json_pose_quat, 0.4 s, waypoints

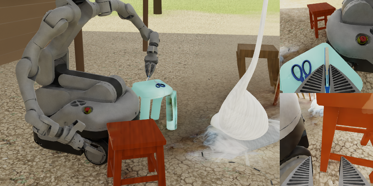R 259 -346 191, 57 56 -60, 70 -72 1, 75. L 293 410 397, 10 -72 -68, -99 -13 0, 9. Camera 971 -1676 1060, -32 88 -34, 94 34 0
{"right": {"position": [0.259, -0.346, 0.191], "rotation": [0.166, -0.829, -0.339, -0.414], "gripper": 0.075}, "left": {"position": [0.293, 0.410, 0.397], "rotation": [0.262, 0.691, -0.604, 0.299], "gripper": 0.009}}

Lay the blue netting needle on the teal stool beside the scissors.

{"left": {"position": [0.285, 0.420, 0.396], "rotation": [0.267, 0.690, -0.603, 0.298], "gripper": 0.004}}
